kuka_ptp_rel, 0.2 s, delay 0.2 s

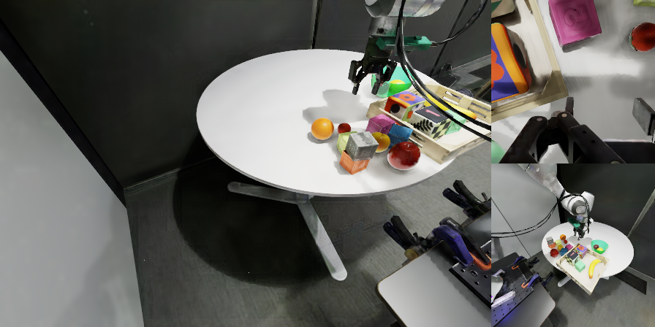R joints -12 41 0 -94 11 126 0, 643 -103 100, -11 18 -98, 33 93 13, 67. Camera 151 536 529, 65 -25 -71, -43 -90 -8

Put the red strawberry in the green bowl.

PTP_REL {A1 -0.15, A2 -0.75, A3 1.51, A4 -2.02, A5 -0.78, A6 1.33, A7 -5.42}
